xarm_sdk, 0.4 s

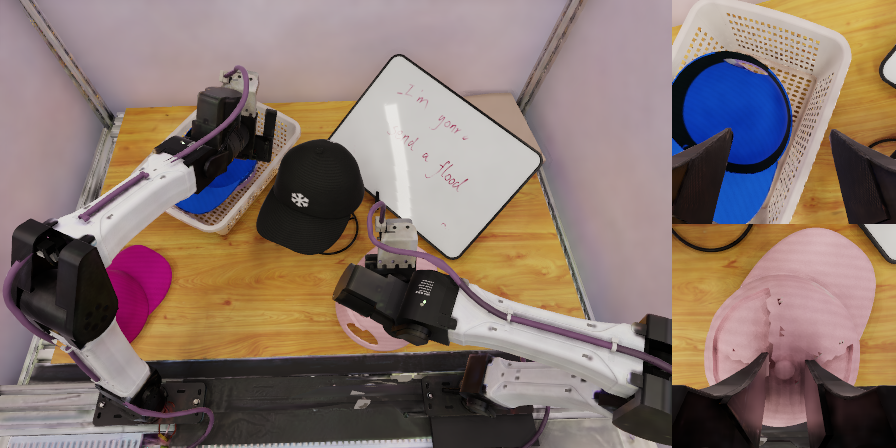R 170 -140 141, 67 -2 -74, -1 -100 1, 28. L 486 131 201, 84 -9 -53, -18 -98 -12, 84. Camera -84 -48 847, 49 0 -87, -3 -100 -1
right.set_servo_cartesian([169.6, -140.0, 141.3, 179.2, -42.3, -0.3])
right.set_gripper_position(276)
left.set_servo_cartesian([485.6, 131.1, 200.6, -166.9, -57.1, -21.3])
left.set_gripper_position(835)

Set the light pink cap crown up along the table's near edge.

right.set_servo_cartesian([182.6, -141.5, 118.7, 174.2, -47.7, 3.2])
right.set_gripper_position(0)
left.set_servo_cartesian([494.3, 136.3, 216.2, -165.5, -59.0, -20.9])
left.set_gripper_position(844)
